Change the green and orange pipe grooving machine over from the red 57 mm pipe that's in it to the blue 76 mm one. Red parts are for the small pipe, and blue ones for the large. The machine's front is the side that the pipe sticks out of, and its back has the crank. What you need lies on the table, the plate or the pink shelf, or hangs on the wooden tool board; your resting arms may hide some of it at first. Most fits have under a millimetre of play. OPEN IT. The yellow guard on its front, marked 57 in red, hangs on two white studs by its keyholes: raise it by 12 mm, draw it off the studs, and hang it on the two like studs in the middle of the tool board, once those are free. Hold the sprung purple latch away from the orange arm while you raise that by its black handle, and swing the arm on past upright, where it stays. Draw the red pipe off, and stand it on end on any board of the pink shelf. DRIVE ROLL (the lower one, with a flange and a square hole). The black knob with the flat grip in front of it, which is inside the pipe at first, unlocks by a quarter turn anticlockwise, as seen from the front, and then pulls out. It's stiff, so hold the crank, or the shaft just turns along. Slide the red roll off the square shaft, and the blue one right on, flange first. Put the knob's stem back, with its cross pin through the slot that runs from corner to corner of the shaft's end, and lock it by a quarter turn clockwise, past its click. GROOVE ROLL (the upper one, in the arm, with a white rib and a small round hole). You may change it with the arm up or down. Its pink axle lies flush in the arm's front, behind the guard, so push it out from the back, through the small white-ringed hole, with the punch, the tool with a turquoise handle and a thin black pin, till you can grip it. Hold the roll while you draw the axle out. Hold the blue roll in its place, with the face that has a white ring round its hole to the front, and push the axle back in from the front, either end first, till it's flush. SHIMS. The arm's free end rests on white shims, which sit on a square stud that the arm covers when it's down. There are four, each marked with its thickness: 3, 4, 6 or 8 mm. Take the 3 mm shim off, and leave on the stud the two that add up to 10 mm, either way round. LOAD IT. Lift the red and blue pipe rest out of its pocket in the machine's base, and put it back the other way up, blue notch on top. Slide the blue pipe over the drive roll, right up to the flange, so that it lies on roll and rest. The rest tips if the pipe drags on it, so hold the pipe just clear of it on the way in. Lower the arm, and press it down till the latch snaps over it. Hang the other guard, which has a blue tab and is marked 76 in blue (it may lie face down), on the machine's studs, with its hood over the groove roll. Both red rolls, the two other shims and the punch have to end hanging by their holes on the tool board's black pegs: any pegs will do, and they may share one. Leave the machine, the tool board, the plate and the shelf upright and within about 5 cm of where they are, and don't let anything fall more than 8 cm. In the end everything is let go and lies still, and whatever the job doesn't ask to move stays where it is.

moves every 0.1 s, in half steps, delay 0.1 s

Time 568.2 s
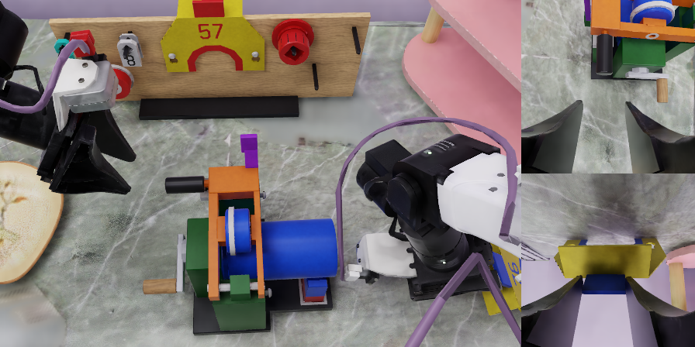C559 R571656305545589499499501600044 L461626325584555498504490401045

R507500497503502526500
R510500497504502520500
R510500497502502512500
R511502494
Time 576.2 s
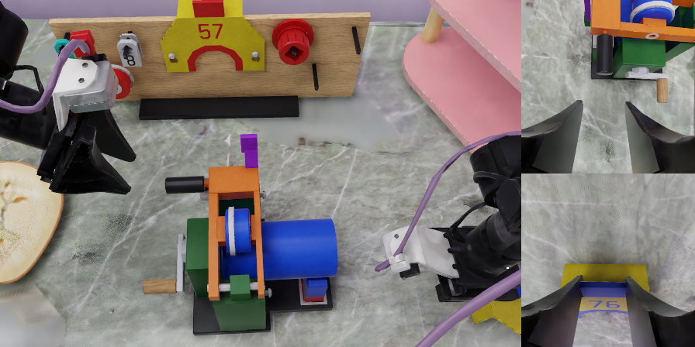C559 R567667305479598498492500600044 L461626325584555498504490401045

R500500500500500500487
R498500501500500500487
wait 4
R499482496
R500464490497500500490
R499454496
R498444501501500502490
R498450510
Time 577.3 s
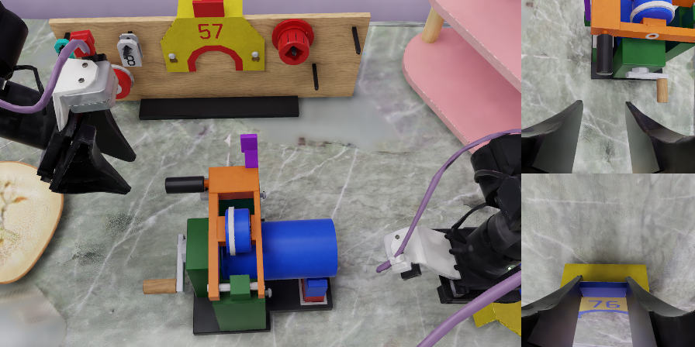C559 R567666304479598496492503600044 L461626325584555498504490401045

R498462507
R500472503
R500476503
R499476506
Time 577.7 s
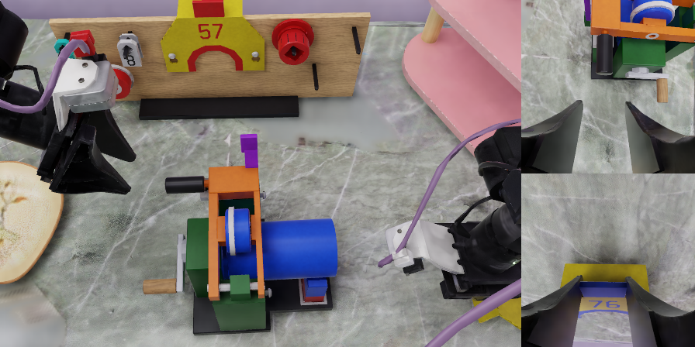C559 R567663304479598496492502600044 L461626325584555498504490401045

R498476507
R498478507
R498486504
R498494501
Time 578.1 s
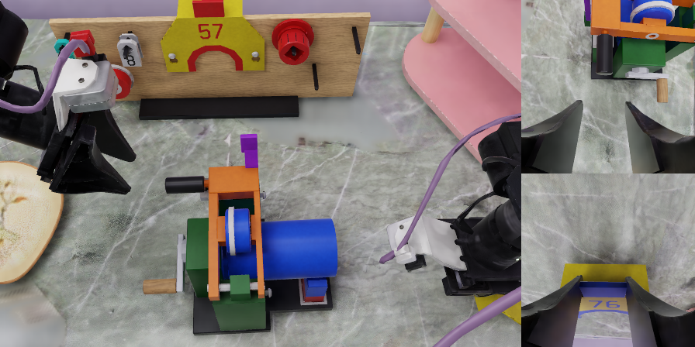C559 R567660305479598498492500600044 L461626325584555498504490401045

hold
hold
hold
hold
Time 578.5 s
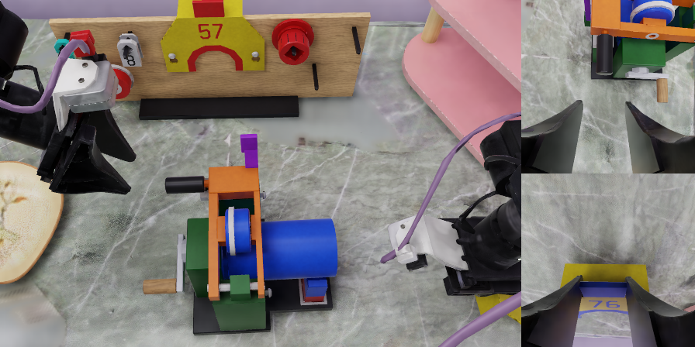C559 R567659305479598498492500600044 L461626325584555498504490401045

R463476496494500515490
R427450489487500531490
R405424497486502547490
R396416499483502555490
R399420496481504559490
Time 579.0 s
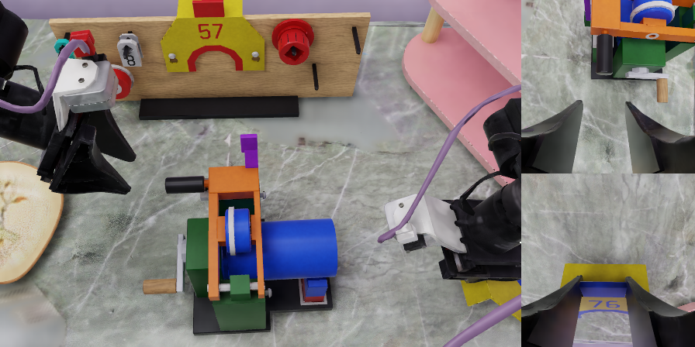C559 R560650308466594499491498600044 L461626325584555498504490401045

R399422496481504562490
R401422498482502563490
R400418504484502567490
R400414506487502567490
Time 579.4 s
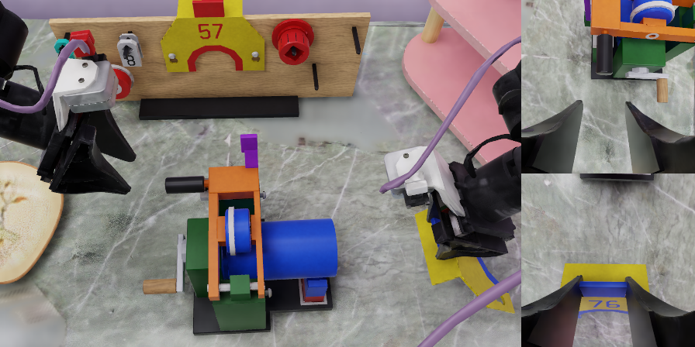C559 R548637311443582497492498600044 L461626325584555498504490401045

R400410506492502566490
R401414505492500566490
R404416508492500566490
R404420505490498567490
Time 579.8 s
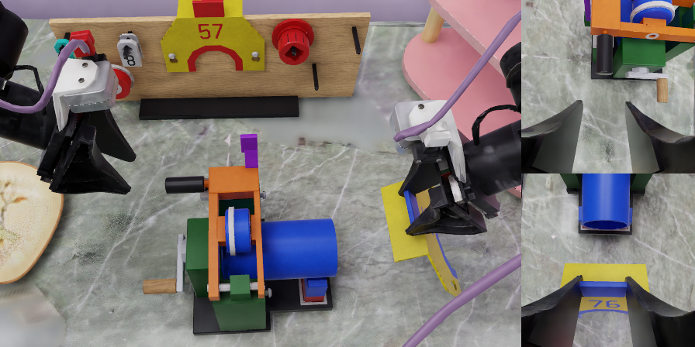C559 R537625313423563497494496600044 L461626325584555498504490401045

R403418504490498567490
R404412508494496569490
R405404513497496569490
R409402509500496567490
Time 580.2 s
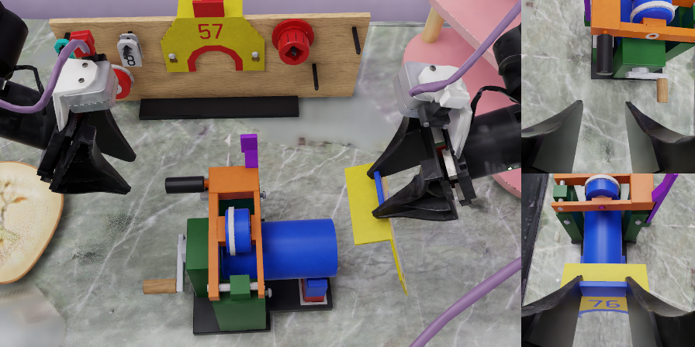C559 R526615315409541497496498600044 L461626325584555498504490401045

R416400501503496564490
R421434494504494553490
R424468492502494544490
R433510490498494530490
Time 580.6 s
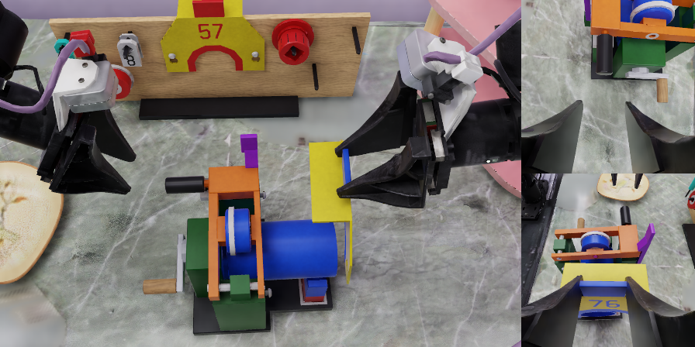C559 R517607316402520500500497600044 L461626325584555498504490401045

R440534487496492521490
R452534488499494514490
R459518494503496510490
R464512500506498508490
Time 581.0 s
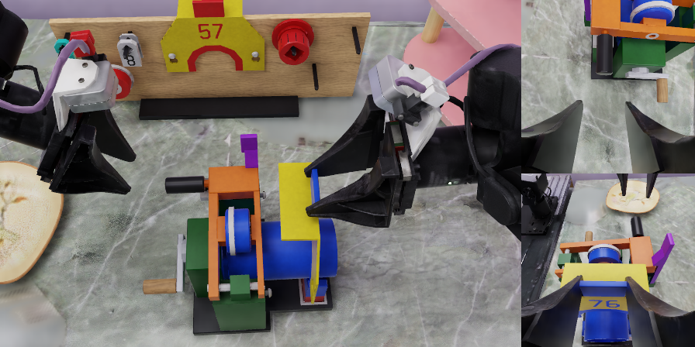C559 R510612313401511497497503600044 L461626325584555498504490401045

R470518501
R471522503
R473518504
R471516503
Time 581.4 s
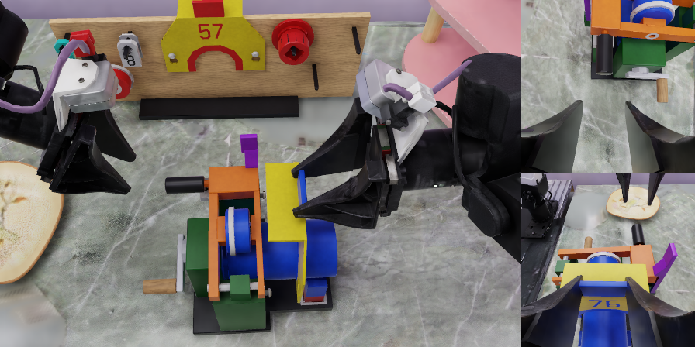C559 R507613313401509496496501600044 L461626325584555498504490401045

R472514497
R474514493501498502490
R477516490
R480516491
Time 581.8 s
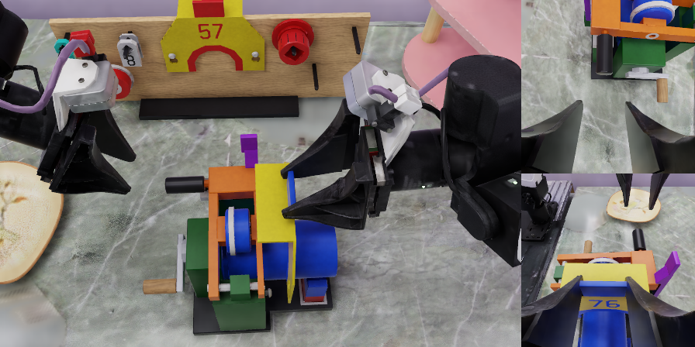C559 R504613313401509495495501600044 L461626325584555498504490401045

R483516495
R487516497
R489514499
R489516499
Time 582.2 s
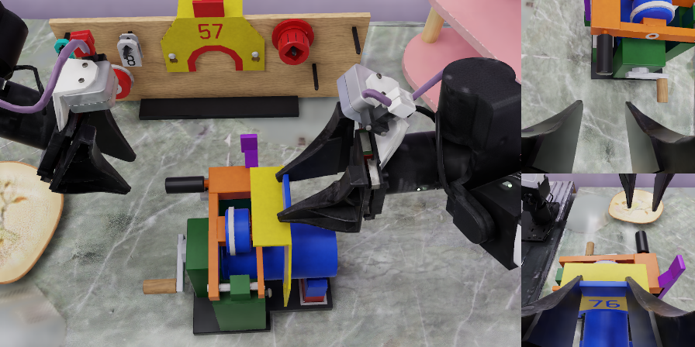C559 R503613312401509494494501600044 L461626325584555498504490401045

R489516499
R492512499
R494504502
R498496504
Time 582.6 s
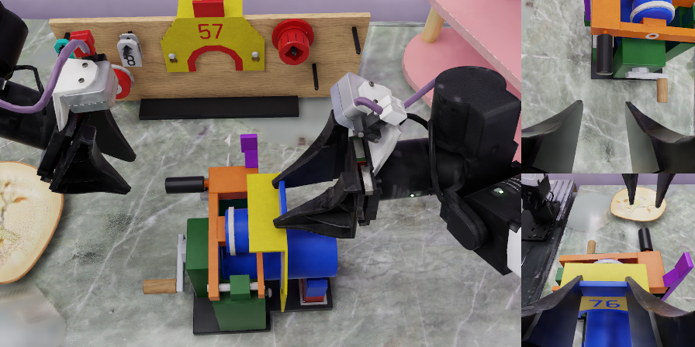C559 R502616311401509494495502600044 L461626325584555498504490401045

R500496503
hold
hold
hold
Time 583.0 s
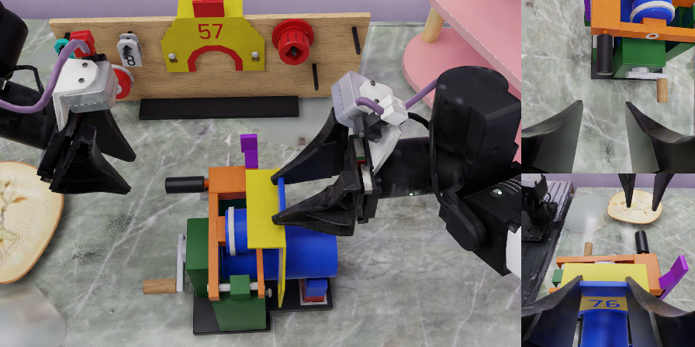C559 R502615312400508495495500600044 L461626325584555498504490401045

hold
R496502498
R493502498500498497490
R489504496
R489504496
R489502499
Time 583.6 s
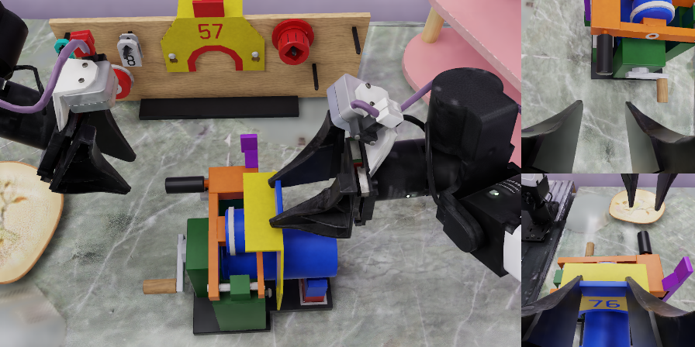C559 R501615311401509494494501600044 L461626325584555498504490401045

R490500500
R491500502
R495498504
R498496504
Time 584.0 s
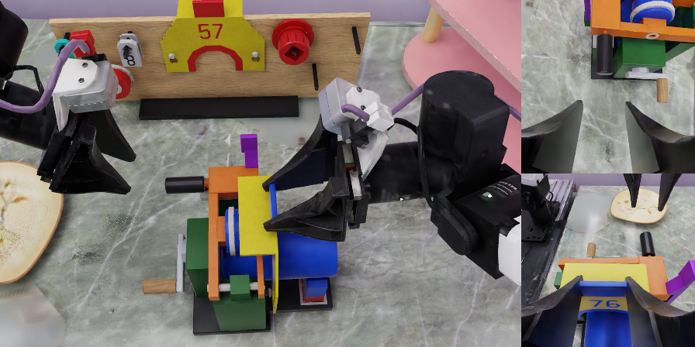C559 R499616310401510494494501600044 L461626325584555498504490401045

R498496504
R498496504
R500496503
R498494501
R498494501
R498494501
R498494501
R498492501
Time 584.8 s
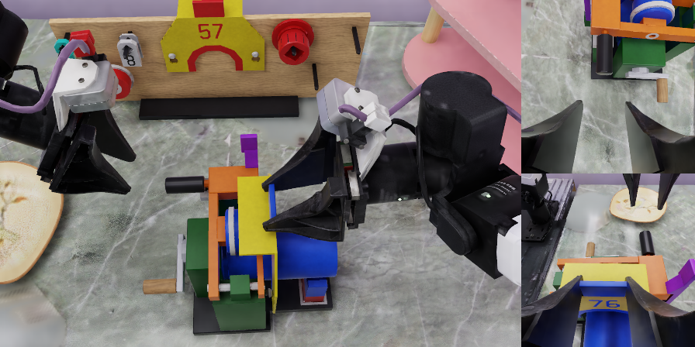C559 R499617311401510494494501600044 L461626325584555498504490401045

R498492501
R498494501
hold
hold
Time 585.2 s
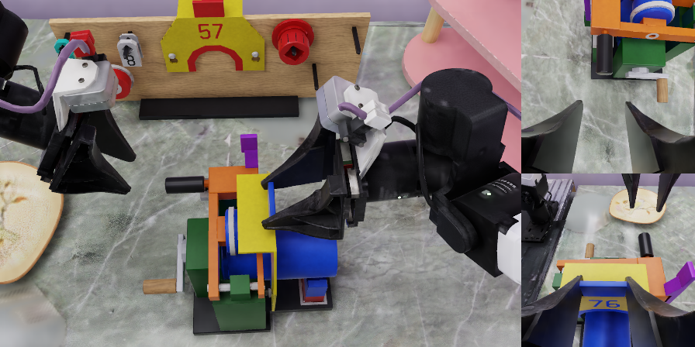C559 R499616311401510494494501600044 L461626325584555498504490401045

hold
R498500501
R496500501
R494500502
R491502502
R487500503
R486500501
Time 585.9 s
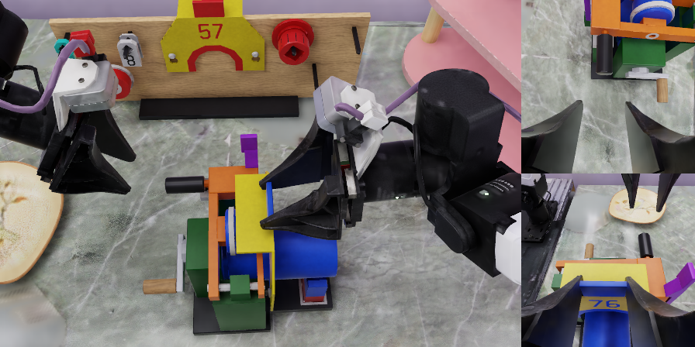C559 R498616311401510494494500600044 L461626325584555498504490401045

R488496502
R493496501
R497496503
R497496503
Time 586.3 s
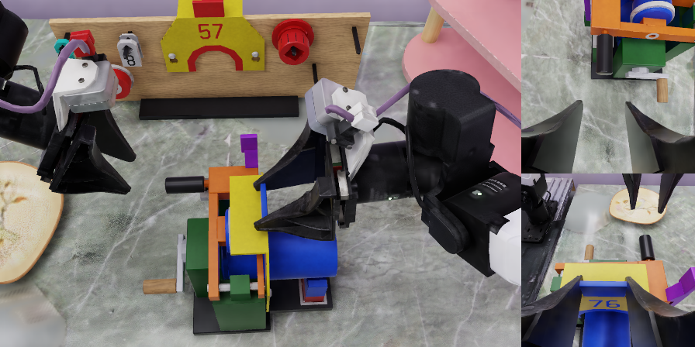C559 R497616311401511494494500600044 L461626325584555498504490401045

R497496503
R497496503
R498496504
R500496503
R498496501
R500496500
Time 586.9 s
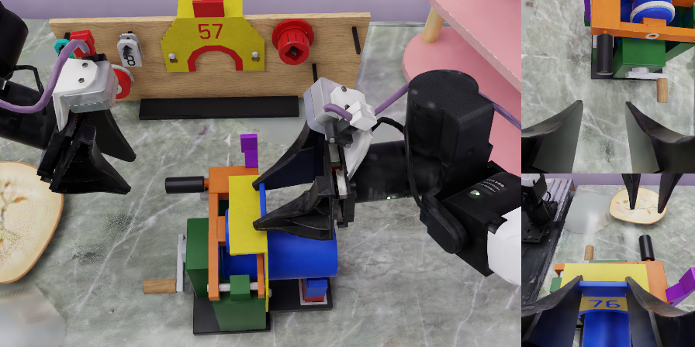C559 R497617311401511494494501600044 L461626325584555498504490401045

R500496500
R500496500
R500496500
hold
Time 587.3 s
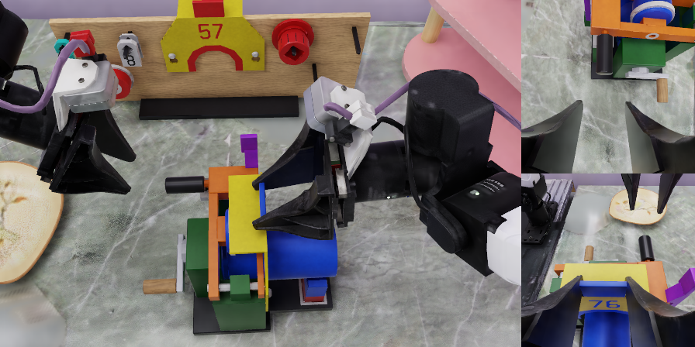C559 R496616311401510494494501600044 L461626325584555498504490401045

hold
R501504502504500499490
R503510503
R504516505
R504518505
R505520503
R505524503
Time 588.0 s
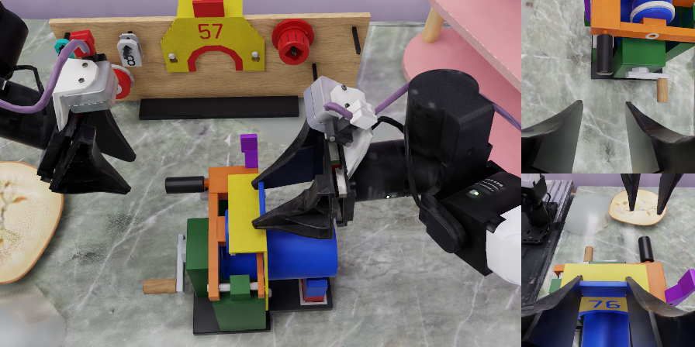C559 R496616311401510494494501600044 L461626325584555498504490401045

R507524502
R507524502
R507524499
R507524499
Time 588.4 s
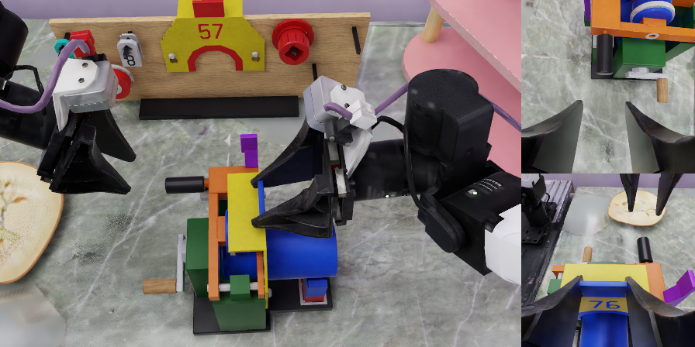C559 R496616312401510494494500600044 L461626325584555498504490401045

R507524499
R506522501
R504520499
R504520499
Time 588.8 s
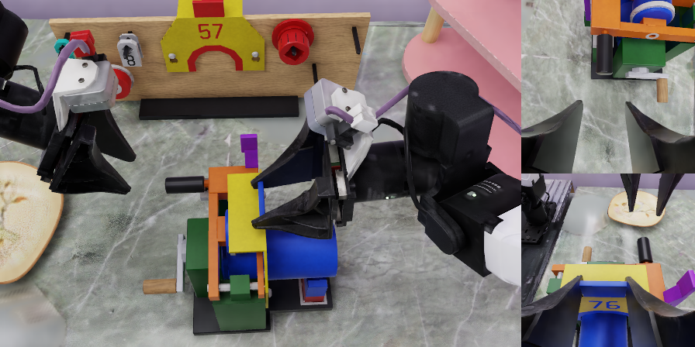C559 R496617311401509494494499600044 L461626325584555498504490401045

R504518499
R500500500500500500490
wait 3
R499500496
R498502494
R498502491
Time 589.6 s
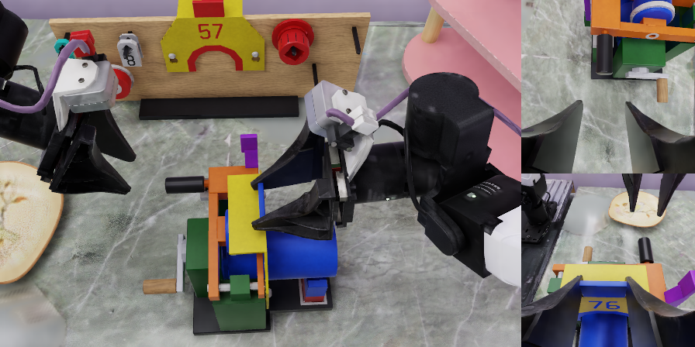C559 R496617311401509493493498600044 L461626325584555498504490401045

R499504493
R501506494
R502510496
R502512496
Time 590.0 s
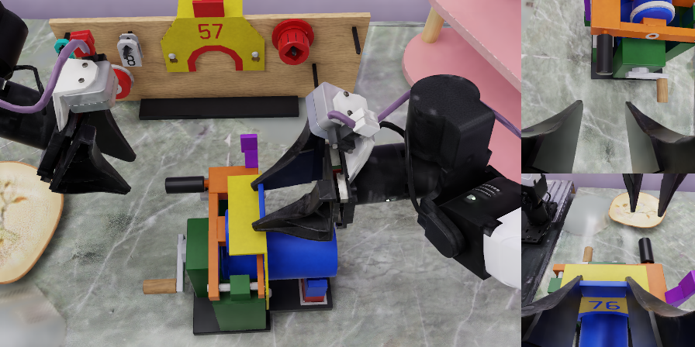C559 R496617311401508493493498600044 L461626325584555498504490401045

R500514497
R502516499
R502516499
R500510500
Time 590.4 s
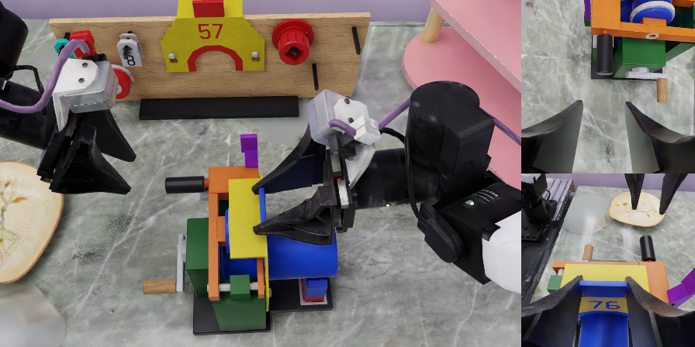C559 R497618310401508493493497600044 L461626325584555498504490401045

R500510500
R500506500
R500506500
R500506500
R500506500
R500506500
R500506500
R500506500
R500506500
R500506500
R500506500
R500506500
R500506500
R500506500
R500506500
R500506500
R500502500496500498540
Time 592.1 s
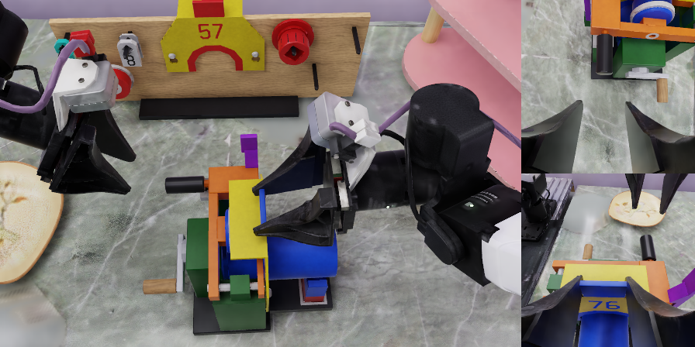C559 R497619310401508493493496600044 L461626325584555498504490401045

R500500500496500498540
R500496497497498500538
R499486496501498502507
R517480489503494503500
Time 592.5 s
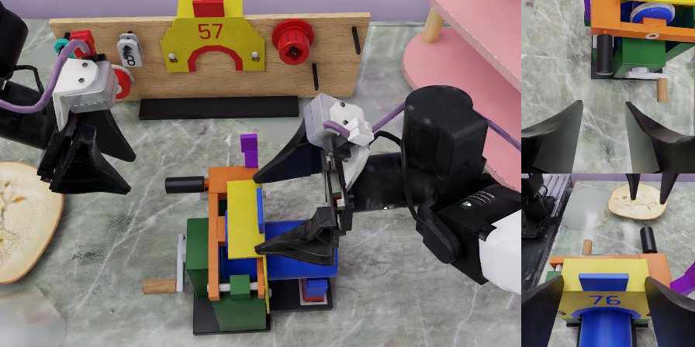C559 R497621311401511495495500600085 L461626325584555498504490401045

R535478482501490502500
R554478487499496498500
R568478489496502495500
R567480494495516491500
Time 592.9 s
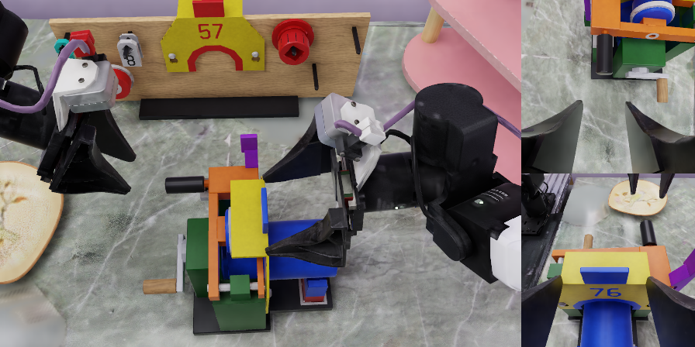C559 R501622311401512496496501600086 L461626325584555498504490401045

R562476494497524487500
R539474491501518492500
R537476491502518490500
R535480495501518492500
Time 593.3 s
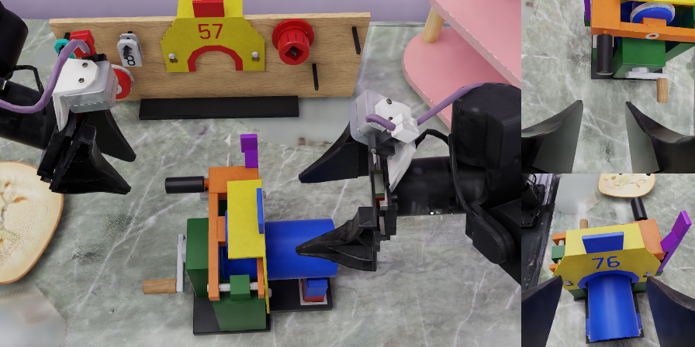C559 R508621311402518505506504600086 L461626325584555498504490401045

R536478497501520492500
R538462493506520495500
R537450488507518497500
R528454490508514501500
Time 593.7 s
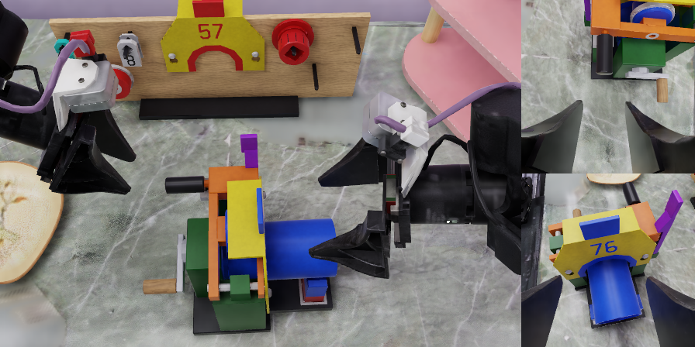C559 R513621310404525514515505599086 L461626325584555498504490401045

R518462493507508502500
R507470499507502502500
R503474500505500503500
R501470502507500505500
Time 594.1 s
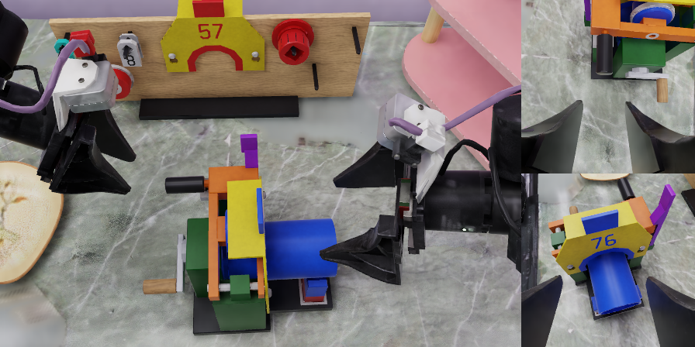C559 R516618309406527519521504598086 L461626325584555498504490401045

R500466503508498507500
R500466503508498507500
R500468503508498507500
R497472500508498507500
